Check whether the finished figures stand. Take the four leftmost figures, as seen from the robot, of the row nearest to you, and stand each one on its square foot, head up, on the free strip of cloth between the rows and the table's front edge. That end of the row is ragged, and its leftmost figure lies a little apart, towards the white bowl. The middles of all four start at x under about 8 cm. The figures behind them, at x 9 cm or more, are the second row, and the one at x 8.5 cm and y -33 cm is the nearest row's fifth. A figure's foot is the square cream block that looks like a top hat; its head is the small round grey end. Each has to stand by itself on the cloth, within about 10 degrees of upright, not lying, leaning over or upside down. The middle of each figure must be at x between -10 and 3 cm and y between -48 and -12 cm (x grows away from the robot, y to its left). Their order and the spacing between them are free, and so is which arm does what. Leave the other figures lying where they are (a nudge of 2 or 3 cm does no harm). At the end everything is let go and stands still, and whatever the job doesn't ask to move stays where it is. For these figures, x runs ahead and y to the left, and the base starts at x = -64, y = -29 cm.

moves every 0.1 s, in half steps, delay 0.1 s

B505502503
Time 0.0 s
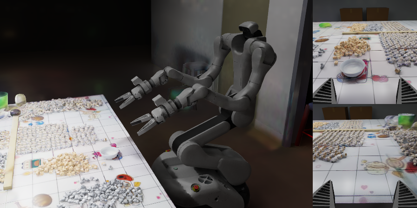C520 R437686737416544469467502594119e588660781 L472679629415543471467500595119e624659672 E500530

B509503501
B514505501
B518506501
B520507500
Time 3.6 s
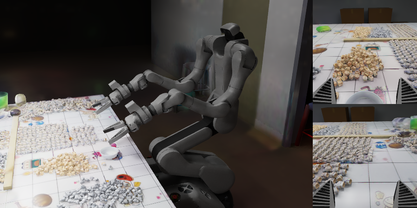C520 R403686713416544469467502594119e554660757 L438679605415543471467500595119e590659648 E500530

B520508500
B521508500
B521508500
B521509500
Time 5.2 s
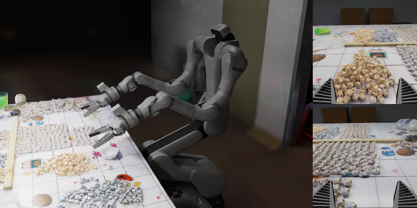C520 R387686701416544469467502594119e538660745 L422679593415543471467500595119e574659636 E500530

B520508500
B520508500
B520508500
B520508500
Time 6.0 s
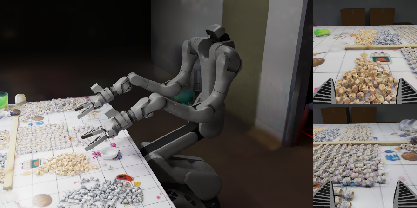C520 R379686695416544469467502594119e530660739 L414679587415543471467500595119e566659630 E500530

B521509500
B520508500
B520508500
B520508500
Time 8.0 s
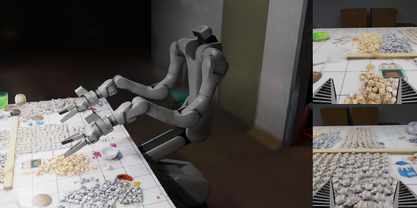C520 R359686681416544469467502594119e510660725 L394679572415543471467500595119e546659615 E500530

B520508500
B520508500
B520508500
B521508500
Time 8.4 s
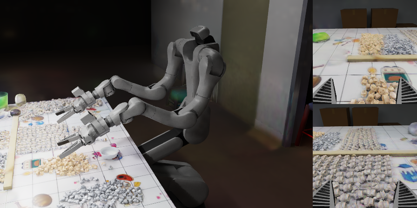C520 R355686677416544469467502594119e505660721 L389679569415543471467500595119e541659612 E500530

B521508500
B521508500
B521509500
B521509500
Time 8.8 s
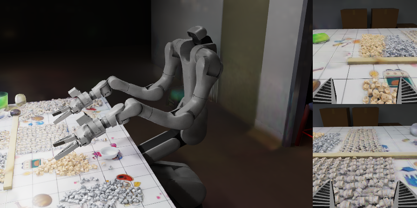C520 R351686675416544469467502594119e502660719 L386679567415543471467500595119e538659609 E500530

B521509500
B516507500
B511505500
B506504500
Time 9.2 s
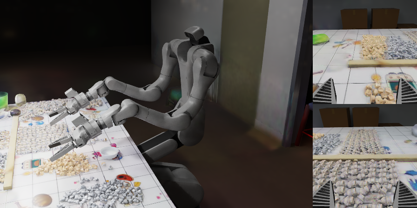C520 R347686672416544469467502594119e498660716 L382679564415543471467500595119e534659607 E500530

hold
hold
hold
L501500515508506494495
L504500531518512491495
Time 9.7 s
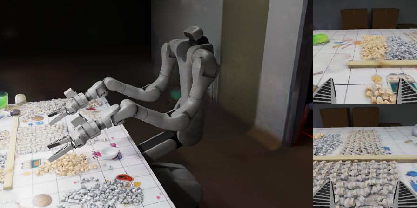C520 R346686671416544469467502594119e497660715 L381679564415544472468499595118e532658605 E500530

L507492549529520484492
L508492564536528481492
L508486564532530481492
L510490558525530481492
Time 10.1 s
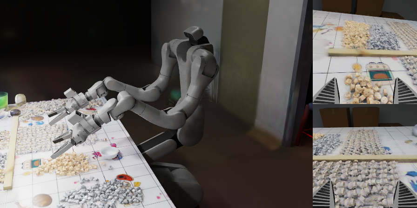C520 R346686671416544469467502594119e497660715 L383679576418557496483482597106e527652598 E500530

L507492542516524484492
L505492523510516491492
L516498520504518487492
L523502550506528481492
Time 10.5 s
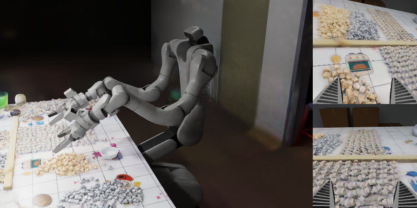C520 R346686671416544469467502594119e497660715 L384678588425564518498470595093e523640584 E500530

L536500548499530477492e481378418
L540494550493530477492
L543492540486528478492
L547488554486526478492
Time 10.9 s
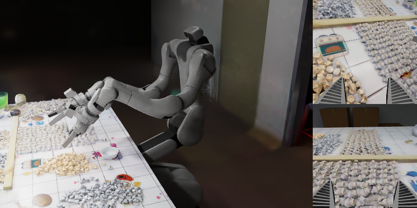C520 R346686671416544469467502594119e497660715 L393681605444575535516469594079e519620572 E500530

L550488553481522481492
L550486553479520482492
L553490556479520482492
L552488558478520484492
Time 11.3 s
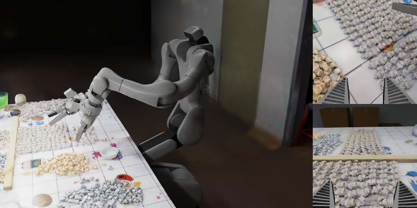C520 R346686671416544469467502594119e497660715 L406684620464587534528475593066e511601571 E500530

L555490563478518484492
L555492569476518483492
L555496569473520480492
L554498571472520478492e429416598
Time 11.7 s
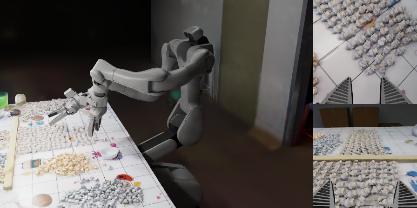C520 R346686671416544469467502594119e497660715 L421686634482596523537485592053e501587579 E500530

L537496559473520480492
L522494548474518483492
L512496534480514485492
L495492520482512490493e477432649
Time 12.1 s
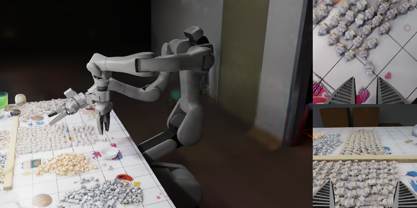C520 R346686671416544469467502594119e497660715 L431690644501600506546494588039e489573602 E500530

L489492507487508494500e491456615
L484486511492506497500
L492494506
L497496503
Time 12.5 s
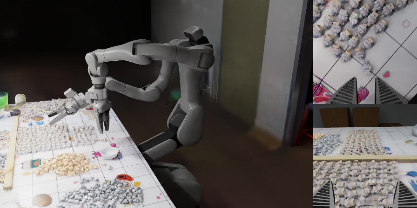C520 R346686671416544469467502594119e497660715 L431689645506600499550498586034e486566622 E500530

hold
L501500496
L501500496
hold
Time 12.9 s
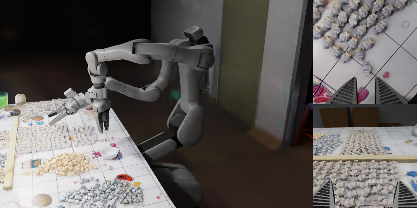C520 R346686671416544469467502594119e497660715 L430689646506600498551498586034e486566624 E500530

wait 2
L499506502500498500495
L499510502500496500495
L497514503501494503495
L494516506e501496523
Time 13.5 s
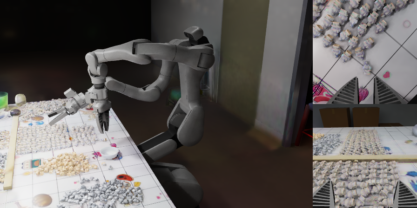C520 R346686671416544469467502594119e497660715 L430690646507600498549499587029e486566625 E500530

L495516503500496500500e502496532
L489504513501496503500
L494510513
L492514504e499504521
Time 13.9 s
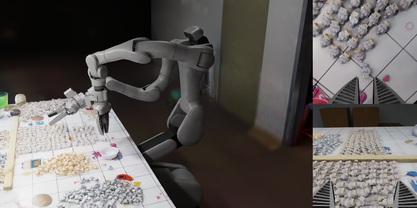C520 R346686671416544469467502594119e497660715 L430693646506600499546498589027e486566628 E500530

L496516505500496500500e500506525
L492508510
L494512506
L497516503
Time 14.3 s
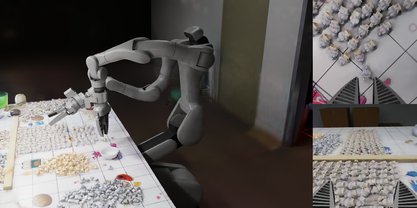C520 R346686671416544469467502594119e497660715 L430695646506600499544498590027e486567631 E500530

L497522503
L496528501
L498528499
L499524502e500510513
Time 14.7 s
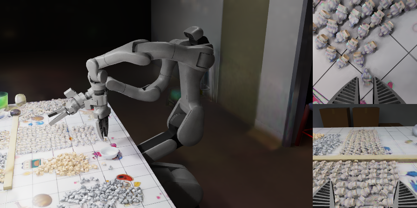C520 R346686671416544469467502594119e497660715 L429699647506600499544498590027e486569632 E500530

L497518501e499508515
L497508509
L496504507
L499504504
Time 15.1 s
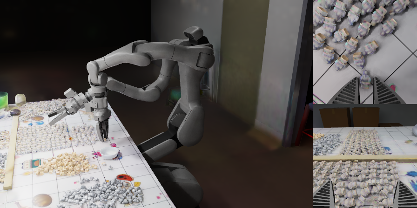C520 R346686671416544469467502594119e497660715 L429702646506600498544499590027e486571633 E500530

L499502504
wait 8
L500502500500498500495
L500502500500498500495
L501500498500500500495
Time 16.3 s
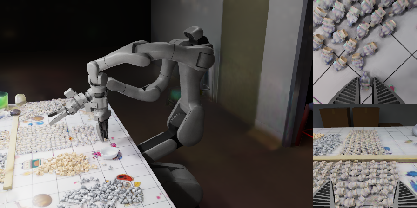C520 R346686671416544469467502594119e497660715 L429703647506600499544498590023e486571633 E500530

L500500500500500500495
L500500500500500500495
L501500498500500500495
L501500498500500500495
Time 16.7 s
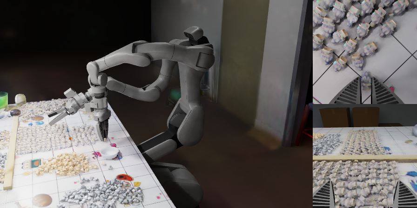C520 R346686671416544469467502594119e497660715 L429703647506600499544498590019e486571633 E500530

L500500500500500500495
L500490500500500500509
L500480500
L500466500
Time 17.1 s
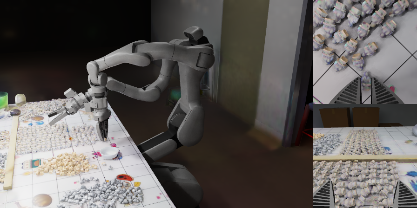C520 R346686671416544469467502594119e497660715 L429702647506600499544498590019e486571633 E500530

L502456501
L502452501
L502452501
L502470501
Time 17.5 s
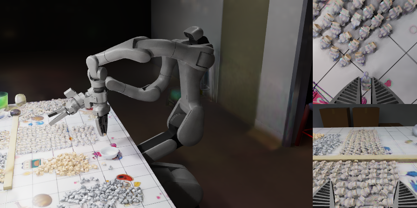C520 R346686671416544469467502594119e497660715 L429694646506600498544499590019e487566633 E500530

L503488503
L505498504
L503500503
L503500503
L503498503
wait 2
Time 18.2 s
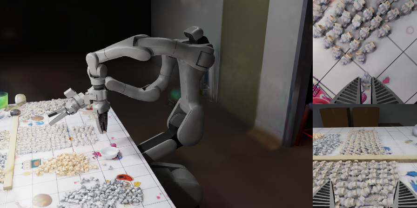C520 R346686671416544469467502594119e497660715 L429691647506600499544499590019e487564632 E500530

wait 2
L497500501503500505500
L494500500507498511500
L482496490512496521500
L480496491516494529500
L477492492518492534500
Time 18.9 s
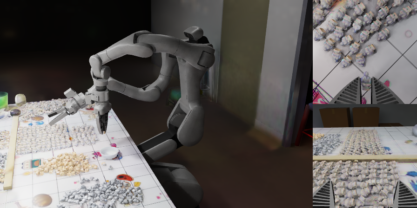C520 R346686671416544469467502594119e497660715 L427692647497600505543497590019e490558621 E500530

L479492493522492535500
L479492489523490539500
L482494490524488540500
L490492492526488541500
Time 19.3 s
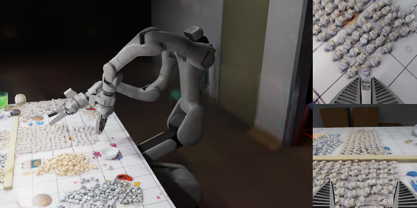C520 R346686671416544469467502594119e497660715 L423691645471594518540495591019e498552598 E500530

L496494494526486542500
L505496497524484542500
L511496499524484542500
L517498499523484539500
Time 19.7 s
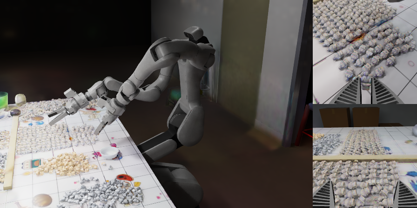C520 R346686671416544469467502594119e497660715 L421690643443577528536493593019e508561578 E500530

L522500497523482539500e538612437
L530502498519482536500e533620452
L541510493516482533500
L548510495513484532500
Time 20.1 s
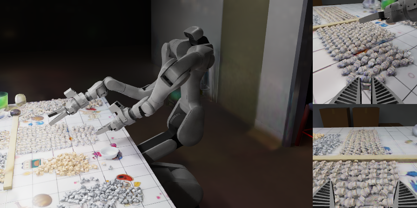C520 R346686671416544469467502594119e497660715 L423689643420553529530493595019e514582567 E500530

L553512495511484529500
L564514498509484529500
L572514499508486526500e553630499
L577516503507488522500e576620494
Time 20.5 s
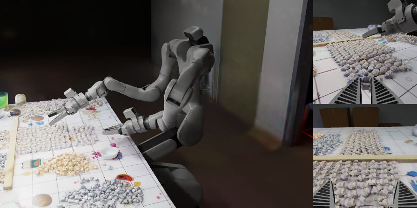C520 R346686671416544469467502594119e497660715 L432687643408529525525495597019e518605567 E500530

L584528490505486516500
L584528495504488514500
L589534494502490511500
L590544497501490511500
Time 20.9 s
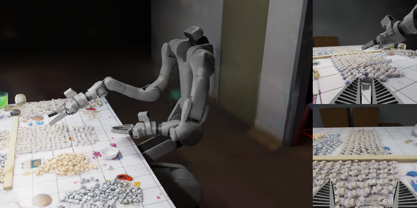C520 R346686671416544469467502594119e497660715 L444686645403510521521498598019e535626567 E500530

L587544500502492513500e614584530
L570560500504494508500
L551572505505496504500
L518538502505496504500e531542534
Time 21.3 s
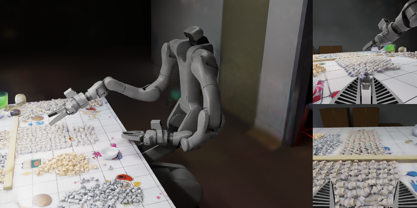C520 R346686671416544469467502594119e497660715 L456694645402500517517502598019e552641572 E500530

L510526501504496499500
L510516501
L503506499
L499496497e524504504
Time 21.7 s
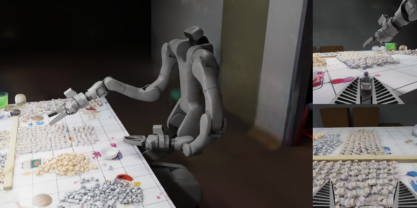C520 R346686671416544469467502594119e497660715 L457700645401499516516502599019e556646576 E500530

L501494496e525502500
L513504500
L505498497
L501494496
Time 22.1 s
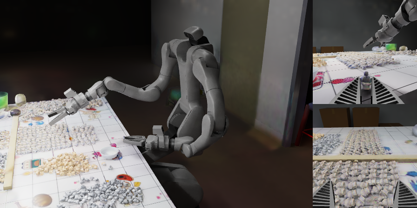C520 R346686671416544469467502594119e497660715 L457701645401499516516501599019e558647577 E500530

L501494498
L501494498
L501496496
L499498496
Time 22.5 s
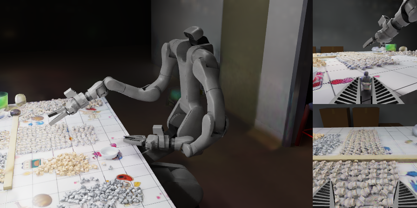C520 R346686671416544469467502594119e497660715 L457700645401499516516501599019e558647577 E500530

hold
hold
hold
R506498494508492496495 L500500500500500500514
R513498487516484491495 L500500500500500500514
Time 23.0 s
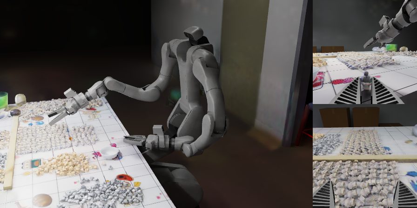C520 R347686671416545469466502594118e496659716 L457700645401499516516500599022e559647576 E500530

R519490481528472486492 L524490498500500500509
R522486480535464484492 L547482493e559488488
R518480489537464483492 L579474485e582474481
R517480493537464483492 L610482480
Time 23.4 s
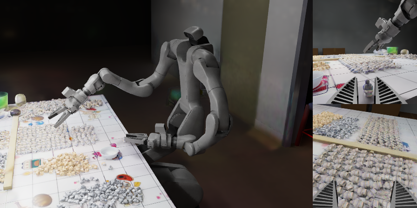C520 R354687664430561462445490583106e484654723 L462696643401497515515500599032e564645574 E500530

R516478495535468484492 L611478470
R515478501532470486492 L598472461
R520476496530472487492 L573480470e558460486
R519474500529474489492 L555488481e551472494
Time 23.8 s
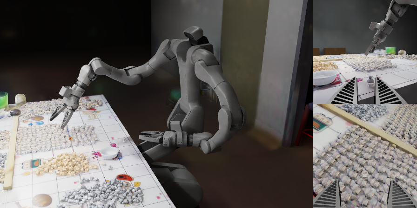C520 R362687660450578462424481562094e466639730 L481690636401498515515500599032e575637570 E500530

R529474501529474489492 L542502501
R535468503531472489492 L519504506
R556472498530470487492 L503498505
R568472491528468486492 L501496504e523498508
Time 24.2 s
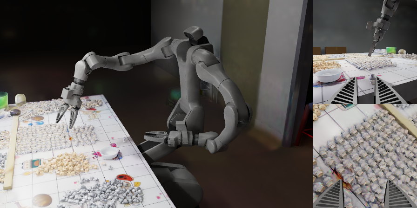C520 R376688660470592474409480535079e453619733 L487690634401500515515500599032e582634569 E500530

R586480489527468488492 L501496504e528498510
R597484488525470489492 L512510508
R609492490525470487492
R601490494527470488492 L495498496
